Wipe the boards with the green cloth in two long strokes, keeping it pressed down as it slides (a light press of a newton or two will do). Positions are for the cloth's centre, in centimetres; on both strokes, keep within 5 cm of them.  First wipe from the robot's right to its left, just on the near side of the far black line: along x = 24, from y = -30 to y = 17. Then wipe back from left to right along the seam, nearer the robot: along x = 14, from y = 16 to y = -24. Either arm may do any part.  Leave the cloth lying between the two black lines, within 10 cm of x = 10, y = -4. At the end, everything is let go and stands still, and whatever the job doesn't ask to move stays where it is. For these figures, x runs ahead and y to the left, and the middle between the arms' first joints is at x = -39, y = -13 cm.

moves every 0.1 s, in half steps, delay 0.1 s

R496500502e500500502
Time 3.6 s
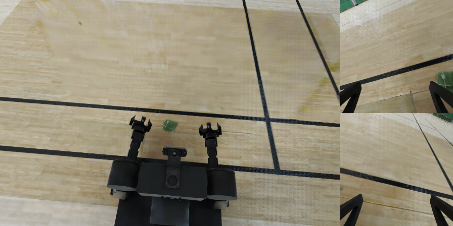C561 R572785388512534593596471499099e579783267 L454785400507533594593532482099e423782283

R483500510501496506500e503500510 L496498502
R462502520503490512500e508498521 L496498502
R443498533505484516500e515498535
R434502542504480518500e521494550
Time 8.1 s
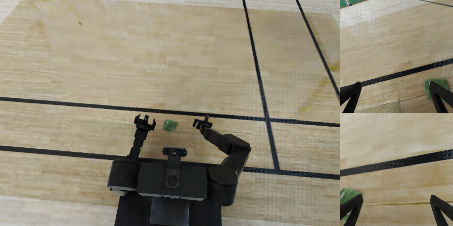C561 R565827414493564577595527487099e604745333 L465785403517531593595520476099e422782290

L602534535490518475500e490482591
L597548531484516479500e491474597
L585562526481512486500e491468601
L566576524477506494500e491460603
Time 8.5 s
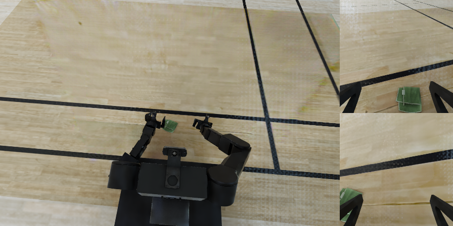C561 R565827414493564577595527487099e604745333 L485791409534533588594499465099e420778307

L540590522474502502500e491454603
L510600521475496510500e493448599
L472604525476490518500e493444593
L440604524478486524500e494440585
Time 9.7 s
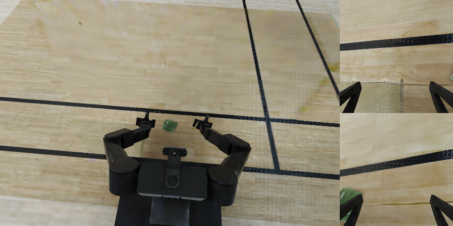C561 R565827414493564577595527487099e604745333 L450830420486566574597524497099e417749348

L479498510501496506500e501492508
L492498505
L496496504
L498496504
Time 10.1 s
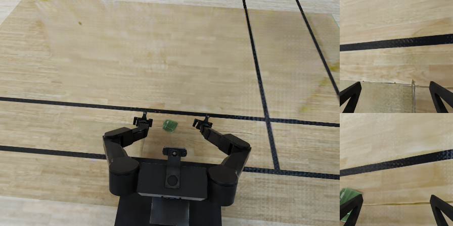C561 R565827414493564577595527487099e604745333 L448830421484565574597526498099e417748349

L498496504
L498496504
L500498504
L500498504
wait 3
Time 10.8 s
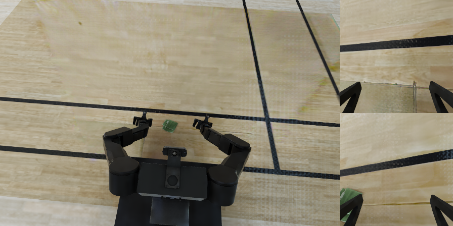C561 R565827414493564577595527487099e604745333 L447830421483565574596527499099e417748350

hold
L506502501500504502500
L511504505498508504500
L527510512499518512500
L546514520501526516500
L562518518500530518500
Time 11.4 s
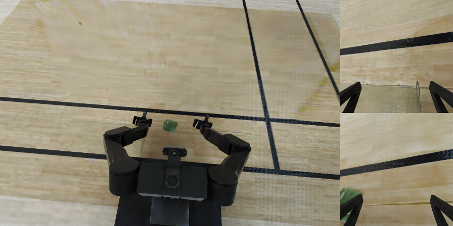C561 R565827414493564577595527487099e604745333 L449832423485564575594534491099e420747352

L558520515500530518500
L550518516502528520500
L546518516502526520500
L552520515500528518500
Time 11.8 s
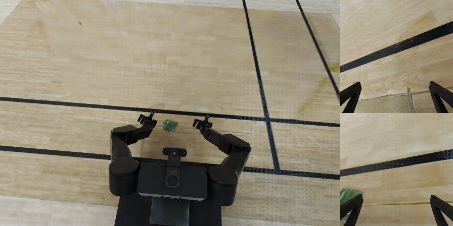C561 R565827414493564577595527487099e604745333 L459835426491562578585545474099e430748355

L556518515502528518500
L551518513502528520500
L551520511502528520500
L551518509502528518500
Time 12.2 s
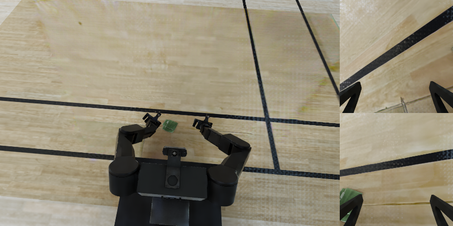C561 R565827414493564577595527487099e604745333 L469839428498561579573555459099e441749357

L551518509502526518500
L549516510504526518500
L551516507504526518500
L532514501501516512500
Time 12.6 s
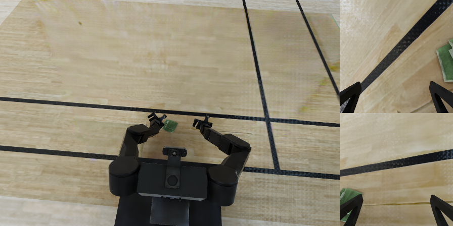C561 R565827414493564577595527487099e604745333 L478842430504560580560562450099e450750357

L518512496501510508500
L514514495501510506500
L515520485498510504500
L522526472494508503500
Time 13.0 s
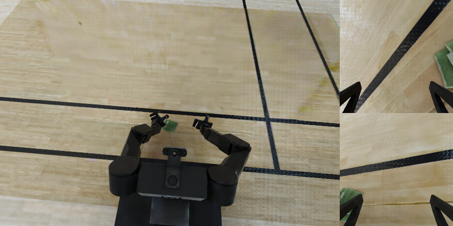C561 R565827414493564577595527487099e604745333 L480841433506558581553567448099e455751357

L523534462492506501500
L523534462494506501500
L525530464494508501500
L519526468494506501500
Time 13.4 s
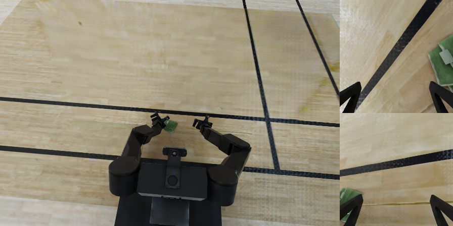C561 R565827414493564577595527487099e604745333 L482845429507560580552566446099e456752356

L514522473494506501500
L518524472494506501500
L516524472494506501500
L517524470494506501500e497516486
L518520474496506500500e497516488
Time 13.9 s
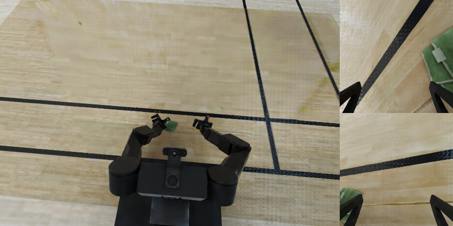C561 R565827414493564577595527487099e604745333 L483846428508561579548567444099e456753355

L510520475494500497500
L508518479
L510516481
L508514483
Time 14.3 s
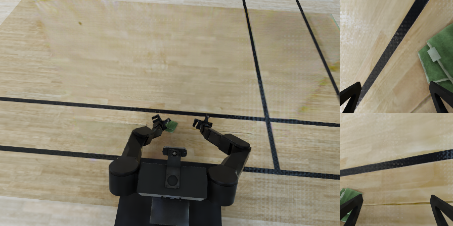C561 R565827414493564577595527487099e604745333 L484846427508561579549566443099e456754355

L508514483
L507514485
L503510490
L506504495
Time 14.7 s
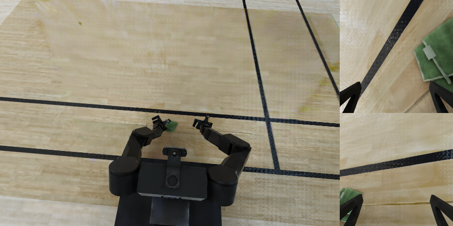C561 R565827414493564577595527487099e604745333 L484848425508563577549565442099e456754354

L506498499
L506498499
L504498502
L502498502
L502498502
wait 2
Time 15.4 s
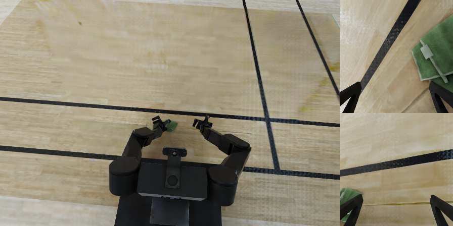C561 R565827414493564577595527487099e604745333 L484848425509563577549565442099e456754354

hold
L502498502
L504500502
L508500501
L508500499
L502502500
L496502500500500500500
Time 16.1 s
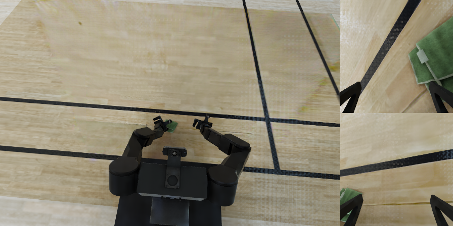C561 R565827414493564577595527487099e604745333 L487848425510563577549564441099e457755354

L498504498
L500504498
L502504498500502500500
L502506496
L497506494
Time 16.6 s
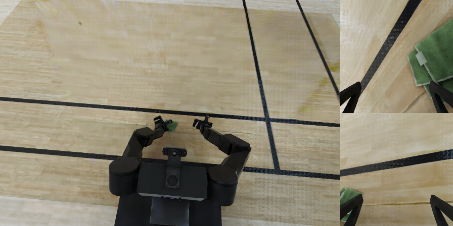C561 R565827414493564577595527487099e604745333 L488848425511562577549564441099e458755354

L497508494
L497510490
L497512488498500502500
L493514487
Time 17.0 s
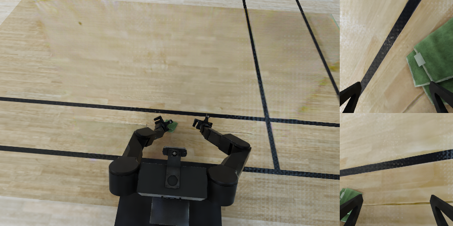C561 R565827414493564577595527487099e604745333 L489849424511563577549564441099e458755354

L493512489
L495514486
L495514486498500502500
L495514486
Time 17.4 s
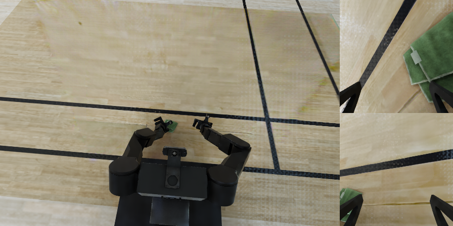C561 R565827414493564577595527487099e604745333 L489850423511563577549564440099e458755353

L493512489498500502500
L493512489
L493514489
L493514491498500502500
